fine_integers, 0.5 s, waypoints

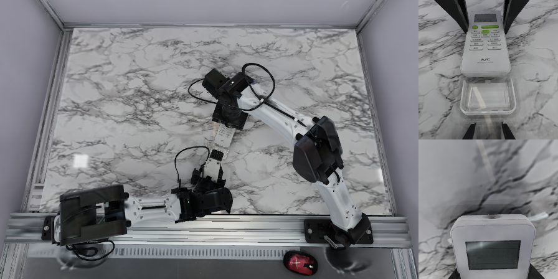R 345 -70 24, 2 0 -100, -33 -94 0, 54. L 208 -24 13, 82 -28 -50, -34 -94 -1, 21. Camera 20 -7 863, 30 0 -95, 1 -100 0
34492,-6973,2409,-30958,5322,-242,5424,20765,-2374,1341,25541,-4548,14720,2129

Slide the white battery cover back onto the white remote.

34379,-7187,1989,-31042,5292,-125,4406,21256,-2794,1232,25558,-4430,14644,2002
